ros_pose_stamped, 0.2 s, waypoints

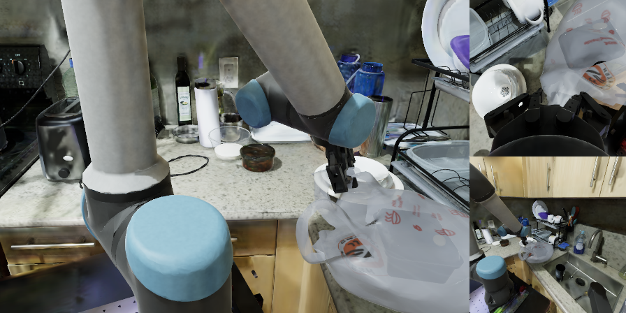R 270 -336 140, -14 -40 -91, -85 52 -10, 14. Camera -326 -21 511, 89 -11 -44, -13 -99 0
pose: {position: {x: 0.2699, y: -0.3364, z: 0.1403}, orientation: {x: 0.465, y: -0.858, z: 0.147, w: 0.159}}
gripper: {position: 0.0143}

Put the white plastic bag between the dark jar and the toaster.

pose: {position: {x: 0.2703, y: -0.3315, z: 0.1563}, orientation: {x: 0.465, y: -0.858, z: 0.148, w: 0.160}}
gripper: {position: 0.0004}
